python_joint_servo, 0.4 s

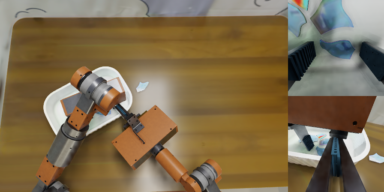R joints 96 -101 -120 -95 9 36 -16, 411 96 75, 74 59 -32, 62 -78 -1, 0. L joints -110 -107 126 -101 1 127 -61, 424 158 22, 0 0 -100, 37 -93 0, 68. Camera 254 55 768, 27 -4 -96, -4 -100 3
right.servo_j([1.672, -1.770, -2.086, -1.662, 0.155, 0.632, -0.283])
right.gripper.move(0.000)
left.servo_j([-1.923, -1.865, 2.207, -1.767, 0.013, 2.221, -1.065])
left.gripper.move(0.068)

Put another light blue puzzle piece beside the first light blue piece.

left.servo_j([-1.914, -1.860, 2.209, -1.761, 0.015, 2.206, -1.068])
left.gripper.move(0.062)
